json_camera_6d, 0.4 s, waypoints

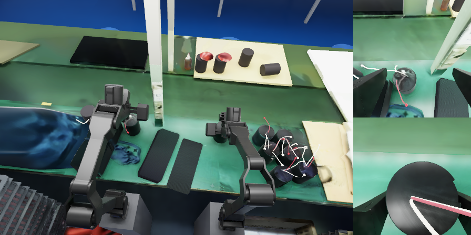R 226 60 992, 0 -1 100, 100 6 0, 71. L -192 -43 830, 7 -24 97, 99 11 -5, 86. Camera 934, 2 -55 -83
{"right": {"position": [0.226, 0.060, 0.992], "rotation": [0.062, -0.998, -0.013, 0.998, 0.062, -0.003], "gripper": 0.071}, "left": {"position": [-0.192, -0.043, 0.830], "rotation": [0.097, -0.965, -0.242, 0.993, 0.112, -0.049], "gripper": 0.086}}

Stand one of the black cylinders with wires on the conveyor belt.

{"right": {"position": [0.232, 0.047, 0.984], "rotation": [0.071, -0.997, -0.013, 0.997, 0.071, -0.011], "gripper": 0.045}, "left": {"position": [-0.192, -0.043, 0.830], "rotation": [0.096, -0.965, -0.243, 0.993, 0.111, -0.048], "gripper": 0.086}}
